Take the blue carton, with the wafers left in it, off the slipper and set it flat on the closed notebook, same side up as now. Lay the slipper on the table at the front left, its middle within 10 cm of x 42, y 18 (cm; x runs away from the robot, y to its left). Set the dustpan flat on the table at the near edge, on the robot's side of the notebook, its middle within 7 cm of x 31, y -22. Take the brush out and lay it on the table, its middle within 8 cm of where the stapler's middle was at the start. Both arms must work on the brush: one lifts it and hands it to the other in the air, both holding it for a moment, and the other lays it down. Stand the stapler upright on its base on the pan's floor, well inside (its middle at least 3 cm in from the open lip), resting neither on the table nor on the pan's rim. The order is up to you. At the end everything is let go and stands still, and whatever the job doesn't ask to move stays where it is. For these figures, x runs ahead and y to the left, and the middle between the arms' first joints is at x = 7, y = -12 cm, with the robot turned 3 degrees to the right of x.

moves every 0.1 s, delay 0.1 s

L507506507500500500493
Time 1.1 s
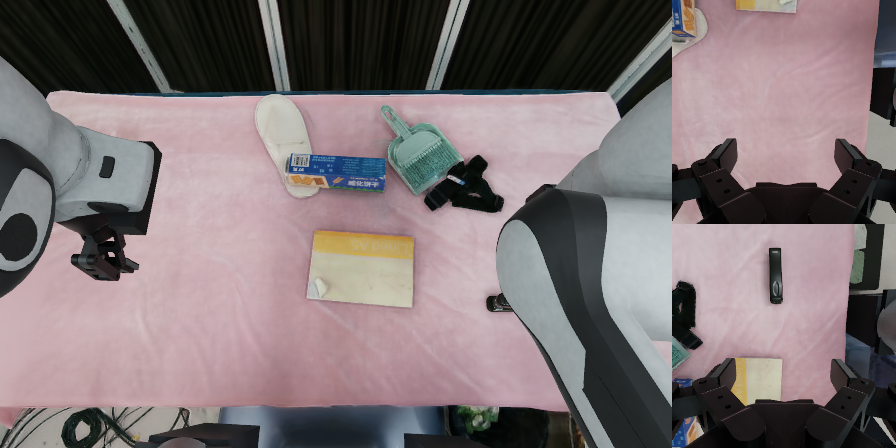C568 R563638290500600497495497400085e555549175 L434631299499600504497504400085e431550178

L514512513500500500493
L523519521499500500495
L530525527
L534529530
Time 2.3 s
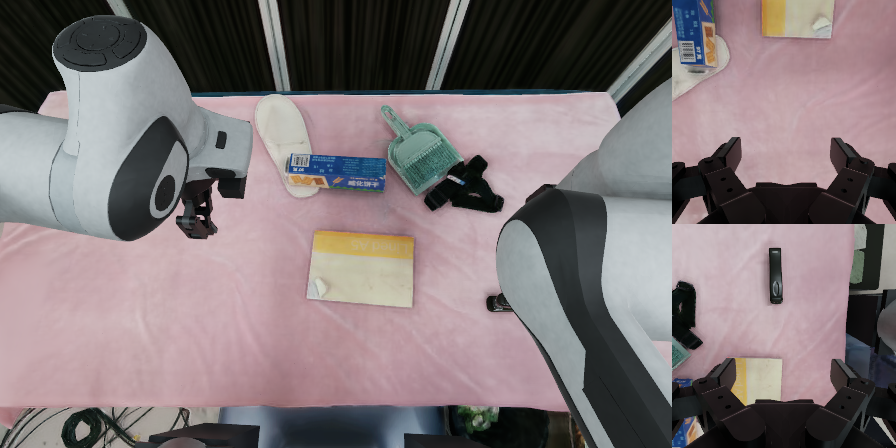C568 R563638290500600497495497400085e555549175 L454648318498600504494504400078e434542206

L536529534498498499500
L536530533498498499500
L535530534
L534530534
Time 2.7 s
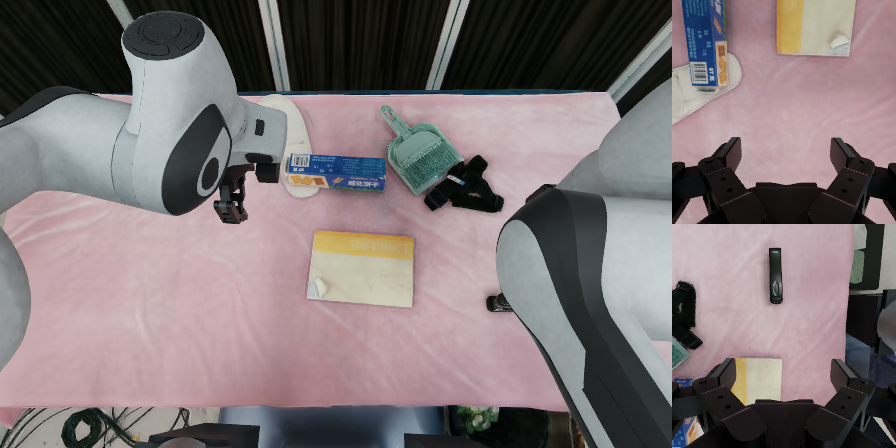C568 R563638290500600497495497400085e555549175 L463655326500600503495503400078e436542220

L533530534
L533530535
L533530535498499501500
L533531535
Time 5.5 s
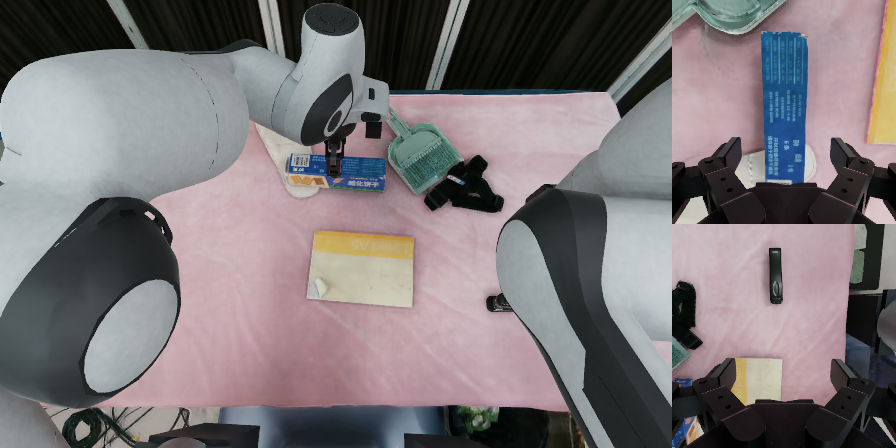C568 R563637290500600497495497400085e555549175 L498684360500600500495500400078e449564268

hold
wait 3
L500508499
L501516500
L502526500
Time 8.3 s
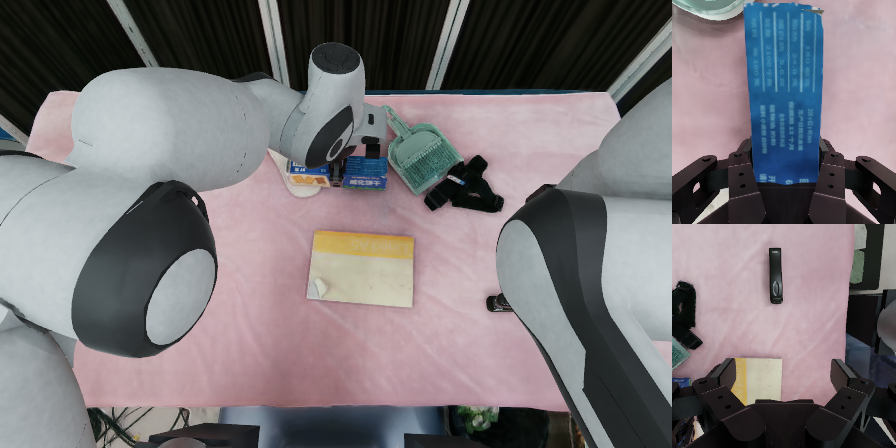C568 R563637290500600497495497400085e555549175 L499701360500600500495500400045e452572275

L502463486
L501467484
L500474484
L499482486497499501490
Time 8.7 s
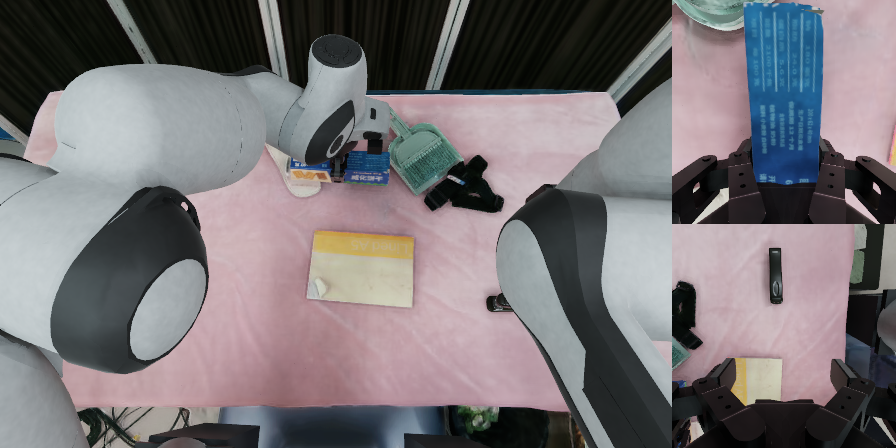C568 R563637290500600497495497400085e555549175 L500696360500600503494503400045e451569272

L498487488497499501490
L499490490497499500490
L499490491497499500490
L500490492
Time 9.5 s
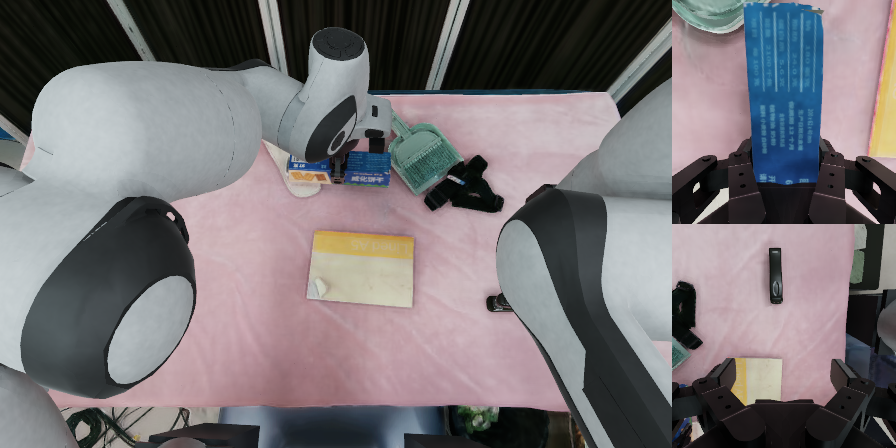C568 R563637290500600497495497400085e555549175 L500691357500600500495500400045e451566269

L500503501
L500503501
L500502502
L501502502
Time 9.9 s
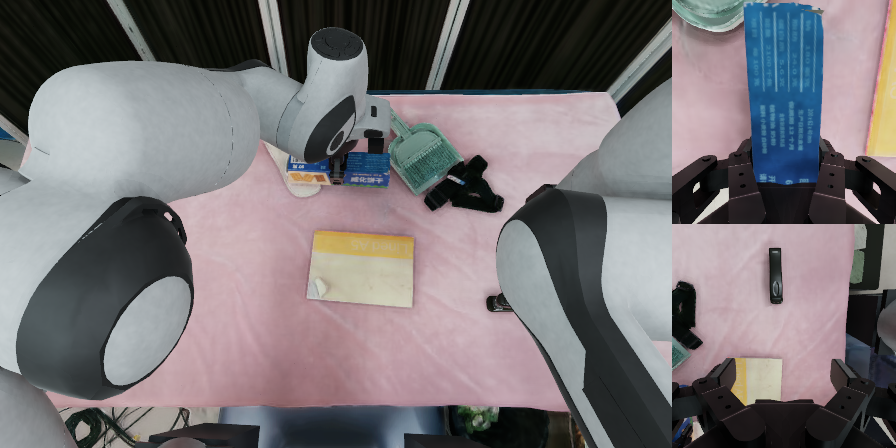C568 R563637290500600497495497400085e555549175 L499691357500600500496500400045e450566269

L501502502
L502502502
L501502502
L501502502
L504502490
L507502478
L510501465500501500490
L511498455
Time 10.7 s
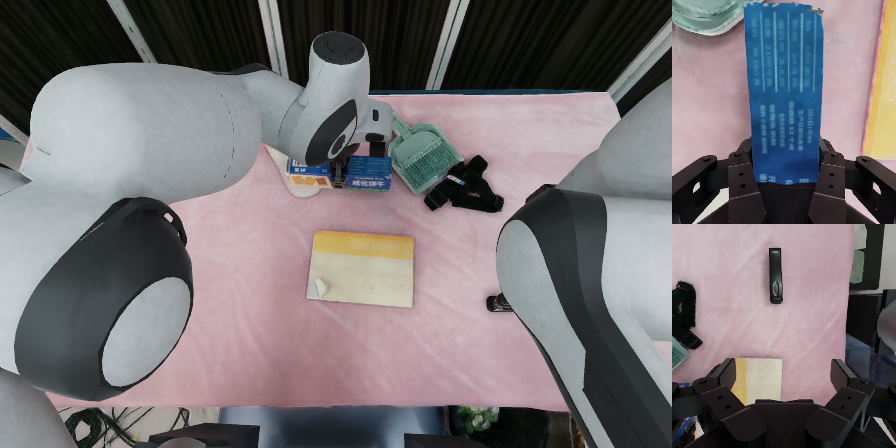C568 R563637290500600497495497400085e555549175 L501693354500600499494499400045e450565269

L510494452502500500490
L509491449
L507490448
L506490448502499501490
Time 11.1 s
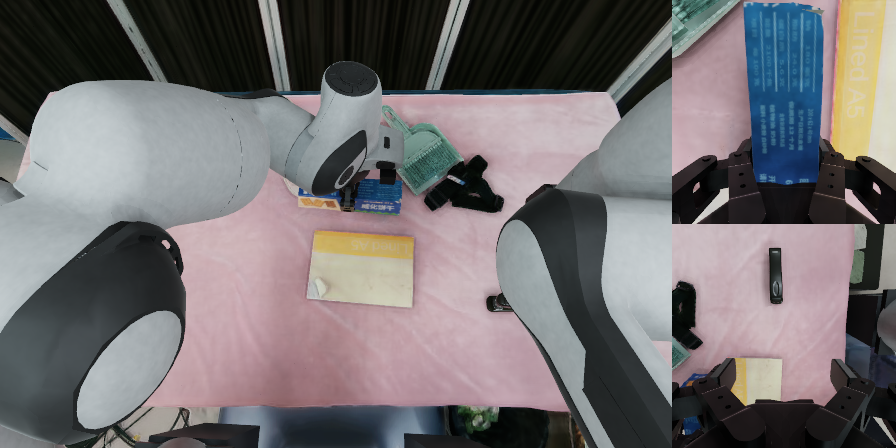C568 R563637290500600497495497400085e555549175 L505694341501600498492498400045e451561264

L506491448
L506491448
L507492449
L507494449503498500490
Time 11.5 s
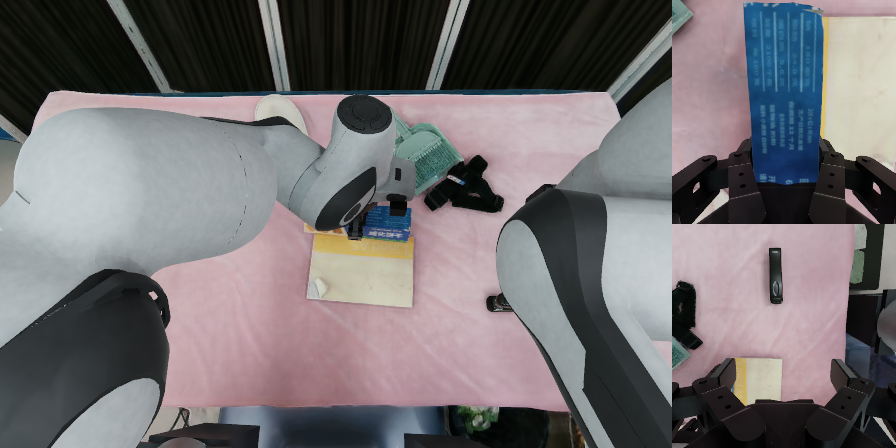C568 R563637290500600497495497400085e555549175 L509693327500600498491498400045e452557257

L507497450
L505497458
L502505471
L499513483
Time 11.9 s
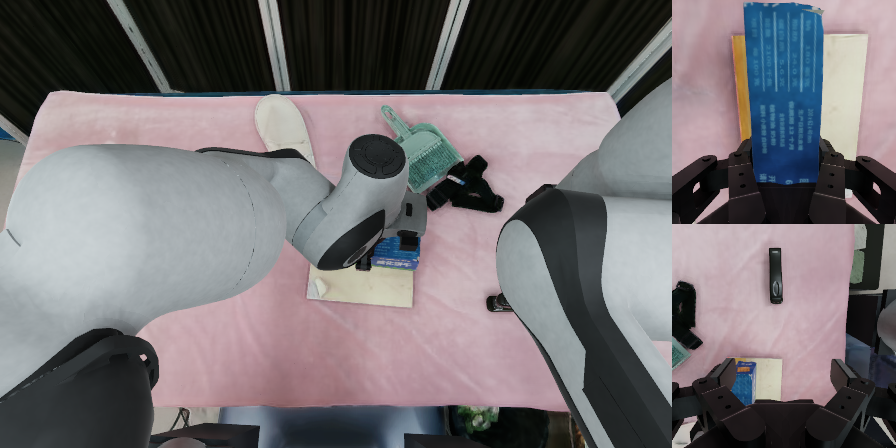C568 R563637290500600497495497400085e555549175 L512694313500600498490498401045e453554252

L498516492
L497517498
L498513501
L500508503
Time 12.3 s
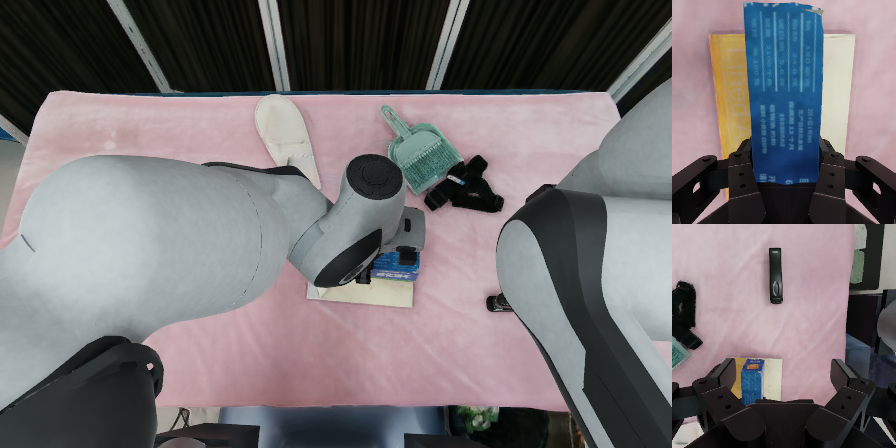C568 R563637290500600497495497400085e555549175 L511698309501600498491498400045e453554252

L500504503502500501527
L501502504502500501527
L501501504503500501527
L501501504503500501521
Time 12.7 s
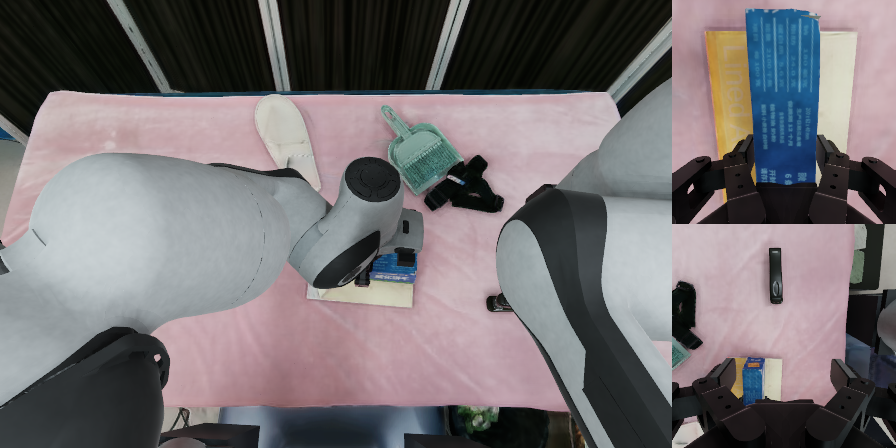C568 R563637290500600497495497400085e555549175 L511699309501600498491498400056e454554253

L501501503502499501512
L500502502
L500501502
L500501502
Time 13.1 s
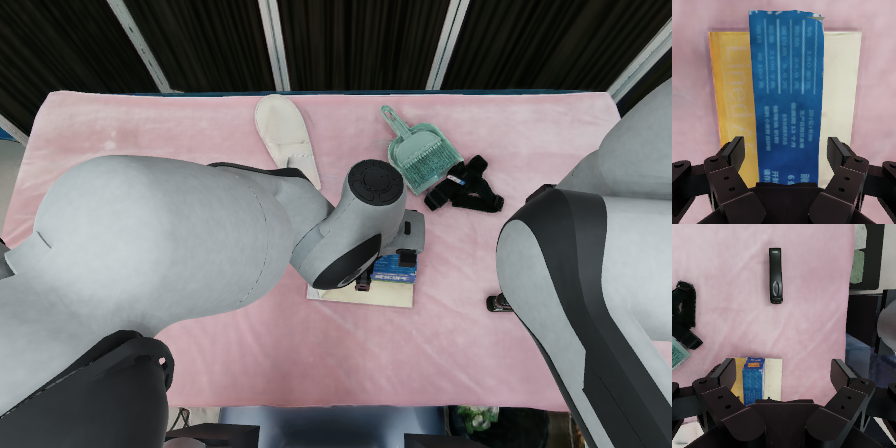C568 R563637290500600497495497400085e555549175 L511699310500600500492500400072e454554252

hold
hold
hold
hold
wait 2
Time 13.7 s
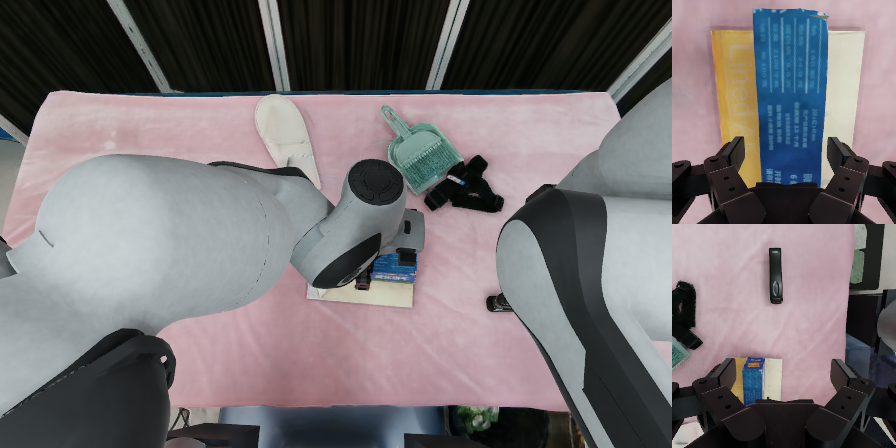C568 R563637290500600497495497400085e555549175 L511699310500600500492500400072e454554252

hold
L500488499
L500476499
L498461501
L494449502
L493452500
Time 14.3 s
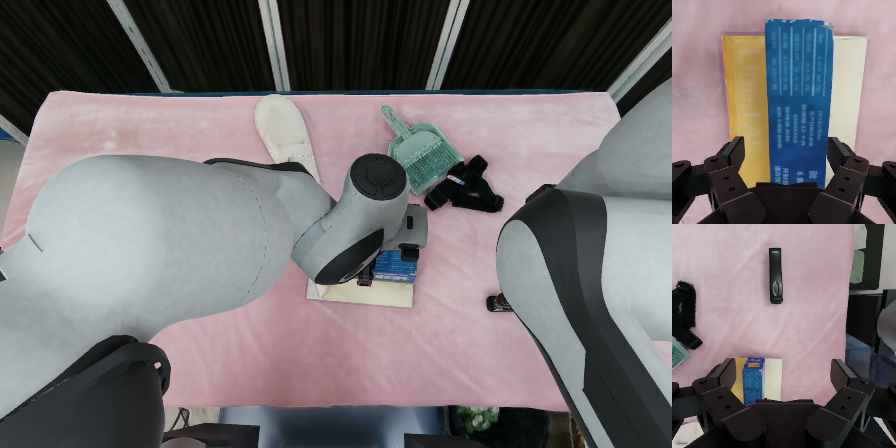C568 R563637290500600497495497400085e555549175 L512696312500600501493501400072e454553251

R497505510501494500471 L489462502498493500513
R494510519501487500471 L486473503498486500513
R491516530502480499475 L483484506497479500510
R489522537501476499484 L481489510497475500500
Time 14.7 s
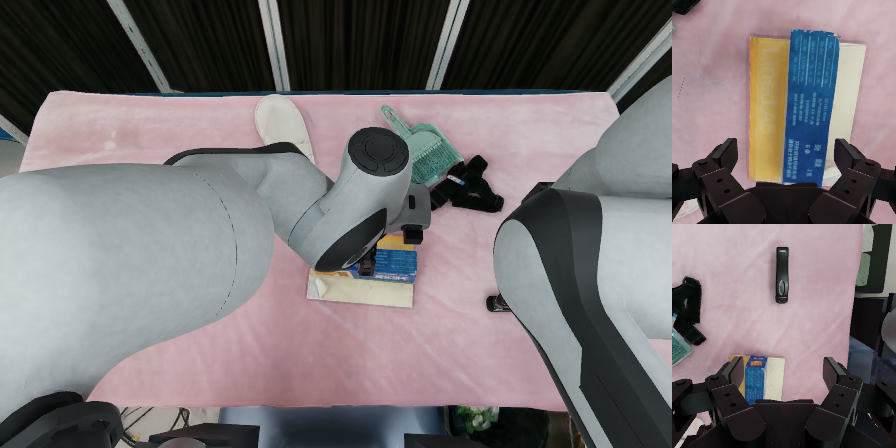C568 R562638293500600499501499400067e556548177 L511686315500600502501502400085e451550245

R489525542501474498494 L481492513497473500500
R490525545500473498500 L481493516497472500500
R491525546500472498500 L483494516497472500500
R491524547500472498500 L484496516497472499500
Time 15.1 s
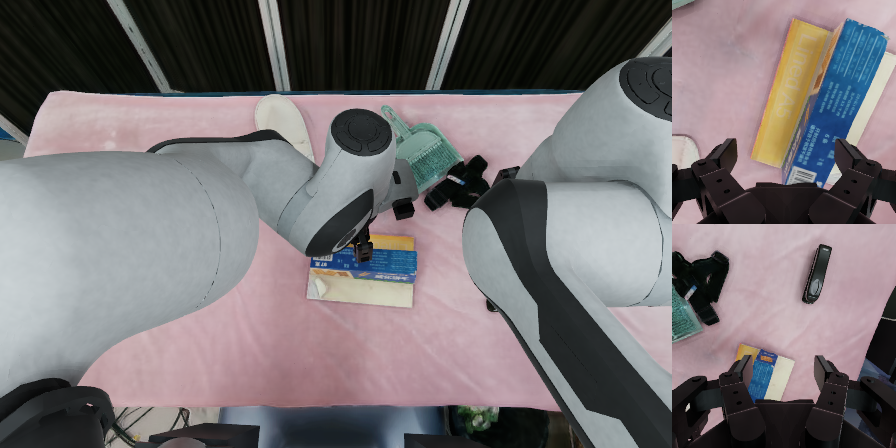C568 R558644303501600503526503403056e558544187 L506684321499600502527503404085e450550246

R491525547501472498500 L486499514497472499500
R491525547501472498500 L488501513497471499500
R491525547501472498500 L489502512497471499500
R491525547501472498500 L489502513496472499500
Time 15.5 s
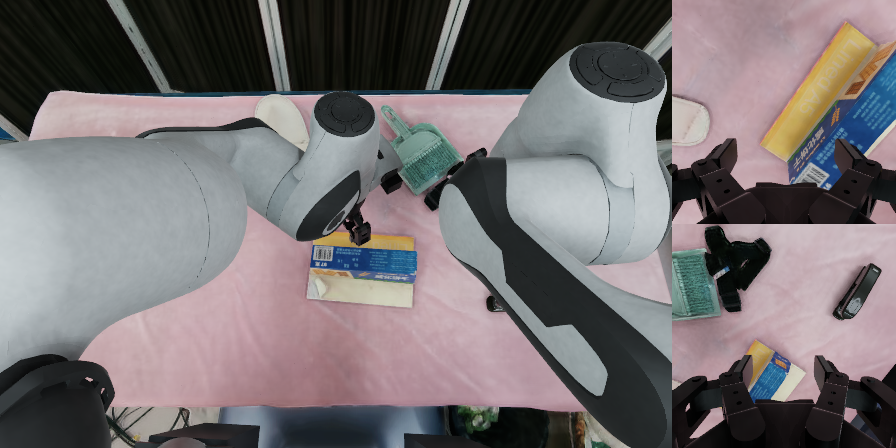C568 R554650315501600506551505414056e558542201 L501684327499600503553503415085e449550247

R491525547501472498500 L489503513496472499500
R490526548501472497500 L489503514497472499500
R490526548501472498500 L489505515497471499500
R489527548501472498500 L490505515497472499500
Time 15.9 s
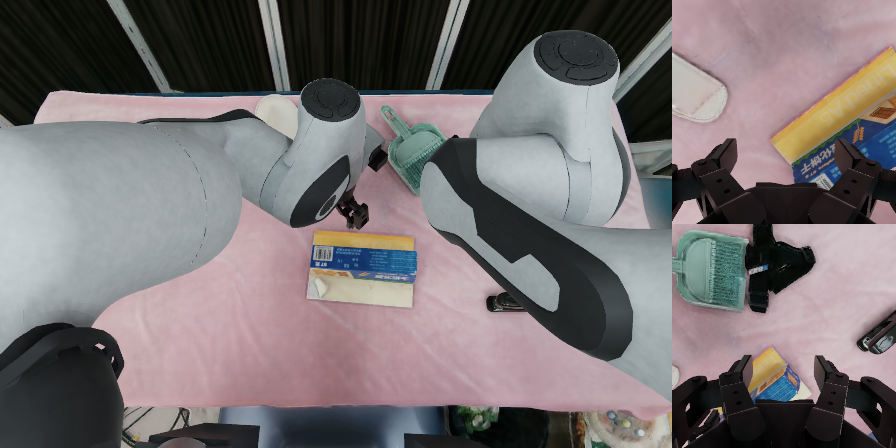C568 R551656327501600509573506431056e558542215 L497685332499600503575502434085e449552250

R489527548501472498500 L490507516497472499500
R488527548501473499500 L491507516497472499500
R487527548502473499500 L490508517497472498500
R487527549502473499500 L490509517497472498500
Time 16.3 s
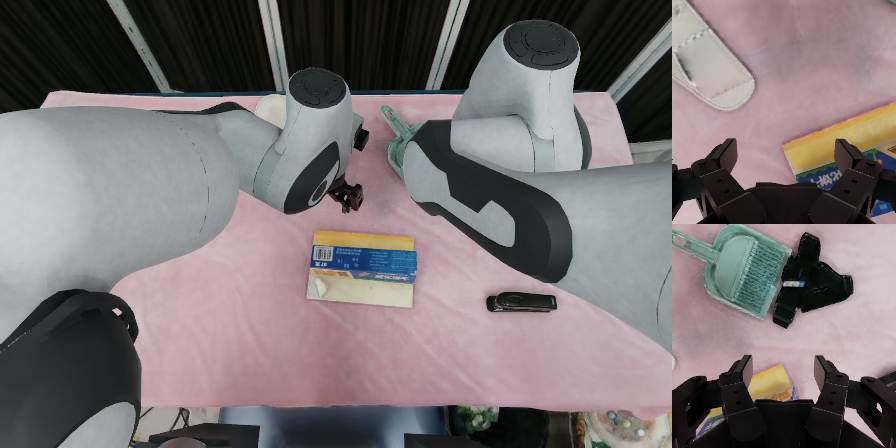C568 R548662339500599512589505454056e556544228 L492687338499600503590502457085e450554254

R487527549502473499500 L490510518497471498500
R486528549502473499500 L490511519497471499500
R485528549502472499500 L490512520497472499500
R485528549502472500500 L490513521497472498500
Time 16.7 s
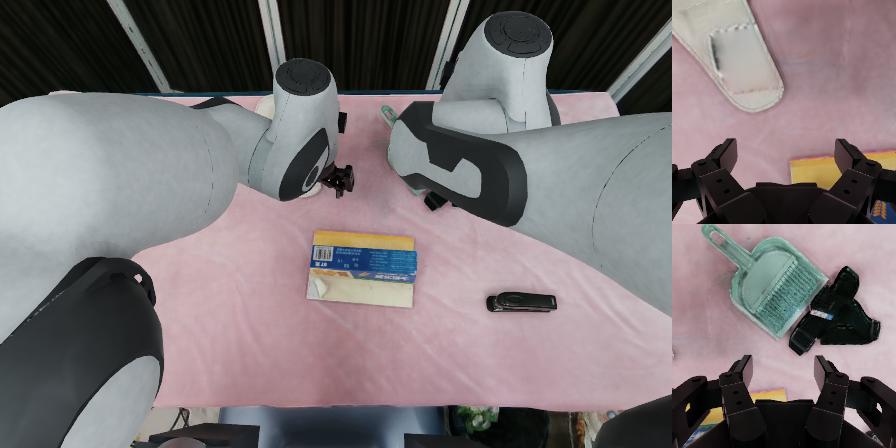C568 R545668351498599514598505480056e553548241 L488690344499600502599502485085e450556258

R486528549502472500500 L489514522498472498500
R488528550502473500500 L489515523498472498500
R488528550502473500500 L489515522498473498500
R487529550502473500500 L491515522498474498500
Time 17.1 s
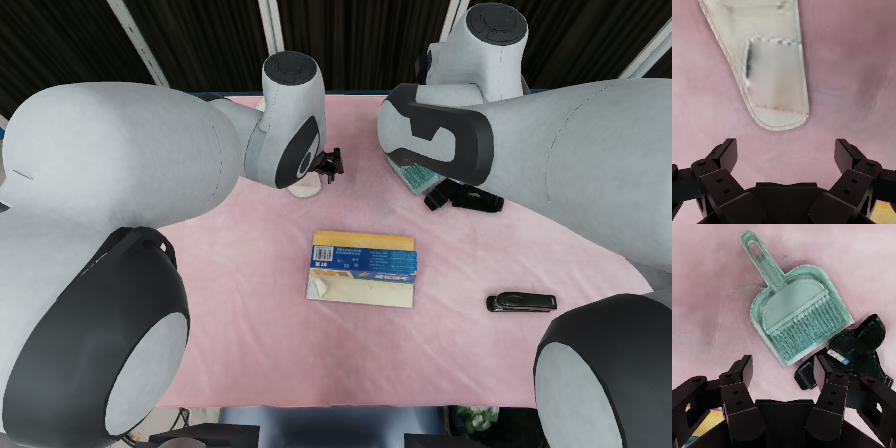C568 R541674363495599516600503508056e552554252 L482694351499600502599501513085e452560263

R486529550503473500500 L496511515498482498500
R486529550503474500500 L501506508498489498500
R490523539502481501500 L504501503498494498500
R492521536502483501500 L505498499498497498500
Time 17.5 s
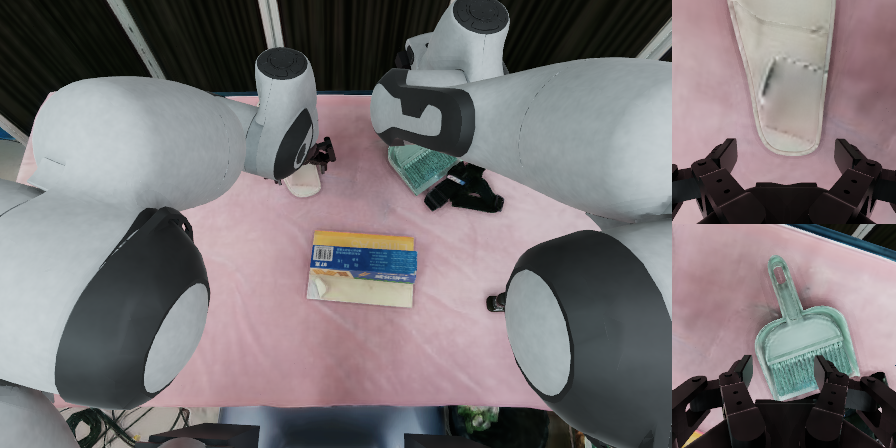C568 R537681374492598516594502533056e553561262 L479698356498600501595501530085e453564267

R493518532501483500500 L505497498498498498500
R493517530501484500500 L504497497498498498500
R494515525500486500500 L502498497
R495514521500488500500 L501498497
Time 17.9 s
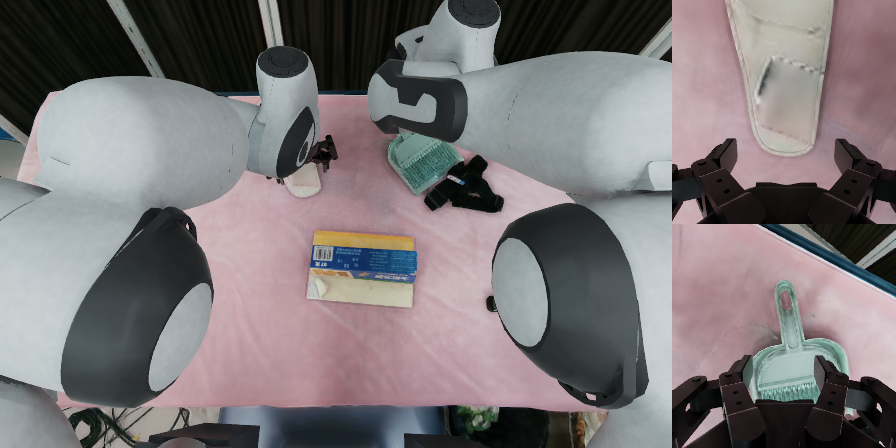C568 R535684382490598518588501547056e553567269 L481698357500600501595500532085e453564267

R496513518500490500500 L500499498
R497512516499491500500
R497511515499492500500
R497510514499492500500
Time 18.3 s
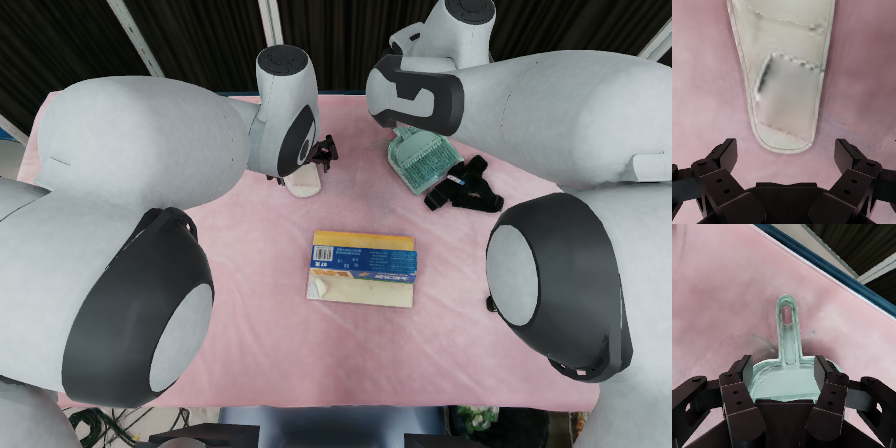C568 R534687386488598518584500554056e554571272 L481698356500600500594500533085e453564267

R497510514499492500500
R498510512499492500500
R499509510499494500500
R499508507499496500500
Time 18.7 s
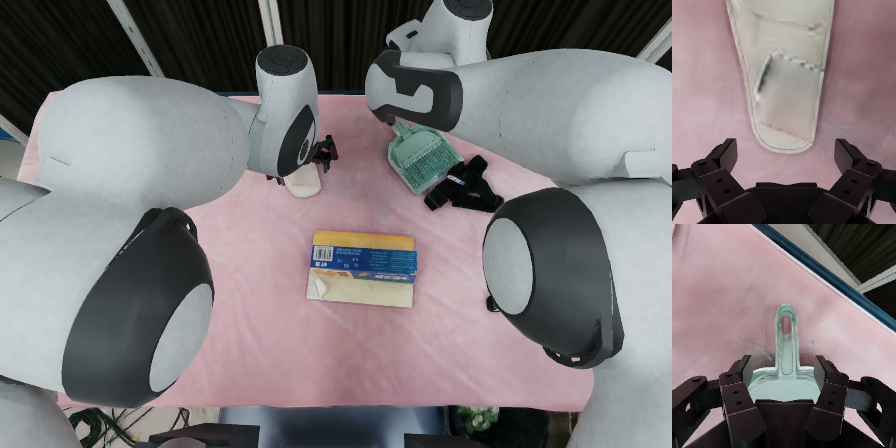C568 R533688389487598518581500559056e554573274 L481698356500600500595500532085e453564267

R500507505499497500500
R499506504498497500500
R499506503498497500500
R500506503
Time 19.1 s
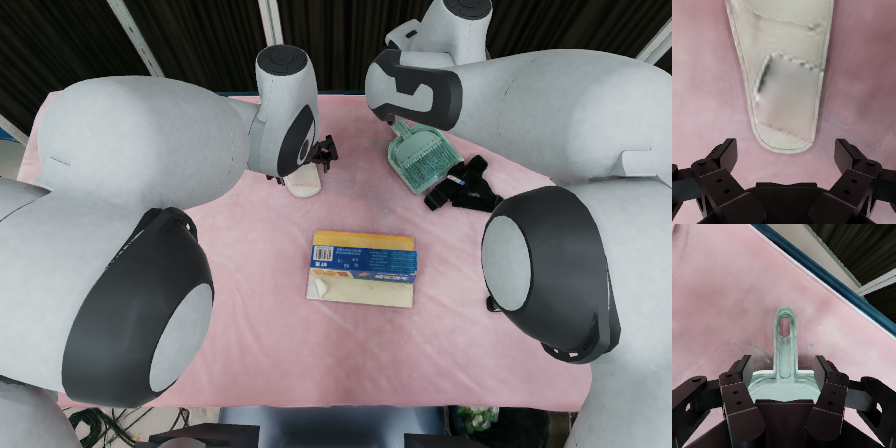C568 R533688390487598517580500560056e555574275 L481698356500600500595500532085e453564267

R500505503
R501504503
R500502502
hold
